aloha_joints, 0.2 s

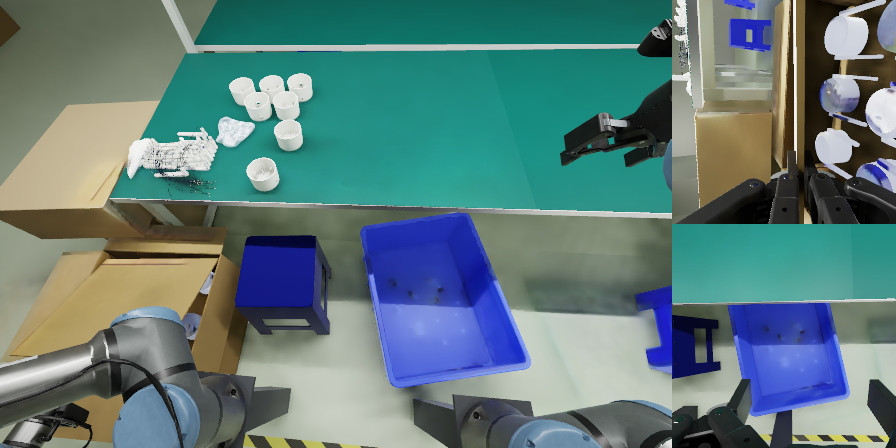R joints -77 -68 -104 -83 87 11, 417 -359 386, 27 0 -96, 1 -100 0, 87. L joints 35 -140 -119 -68 38 238, 98 762 -121, 94 3 -34, -34 -8 -94, 6. Camera 85 -1 752, 48 8 -88, 8 -100 -5
[0.612, -2.449, -2.078, -1.181, 0.670, 4.155, 0.07, -1.345, -1.190, -1.812, -1.444, 1.518, 0.200, 1.00]

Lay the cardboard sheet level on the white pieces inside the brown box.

[0.605, -2.527, -2.059, -1.129, 0.658, 4.184, 0.00, -1.345, -1.190, -1.812, -1.444, 1.518, 0.200, 1.00]
